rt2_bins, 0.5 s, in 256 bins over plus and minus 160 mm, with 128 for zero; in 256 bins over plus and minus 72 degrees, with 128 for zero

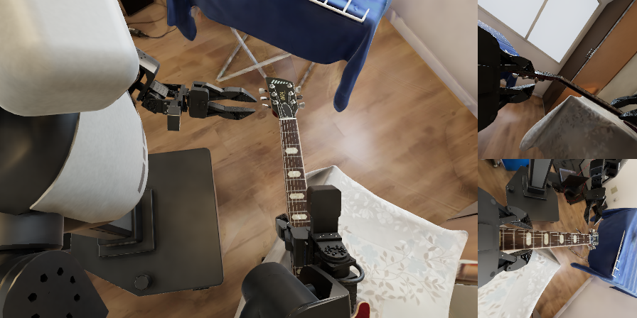R 383 -138 28, 4 50 -86, 100 -8 0, 51. L 324 171 -28, 98 -19 -10, -19 -55 -81, 24. Camera 241 -220 749, 4 30 -95, 99 -13 0

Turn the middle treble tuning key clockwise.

0 120 128 127 128 128 131 226 116 135 141 129 145 116 189
